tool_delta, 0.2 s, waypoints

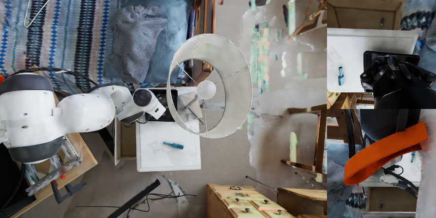R -56 1120 137, 6 100 3, -7 -2 100, 25. Camera 1230, 0 99 11, 100 0 0

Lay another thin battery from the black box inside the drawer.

R494501516501497500499
